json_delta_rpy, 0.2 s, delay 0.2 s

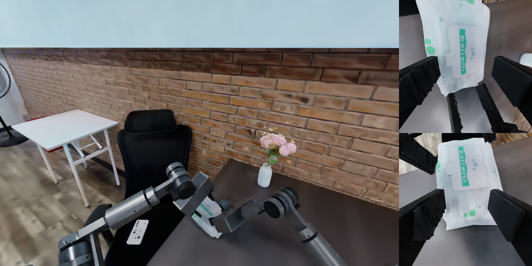R 547 -75 73, 51 39 -76, 61 -79 0, 57. L 585 -19 93, 36 -31 -88, 59 -66 47, 72. Base. Camera 77 1 669, 90 0 -44, 0 -100 0

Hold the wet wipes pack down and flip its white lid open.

{"right": {"position": {"x": 0.9, "y": 1.0, "z": -6.7}, "rotation": {"roll": 0.4, "pitch": -0.2, "yaw": 0.0}, "grip": 0.77}, "left": {"position": {"x": -1.5, "y": -4.8, "z": -6.9}, "rotation": {"roll": 0.5, "pitch": -0.4, "yaw": 0.1}}}
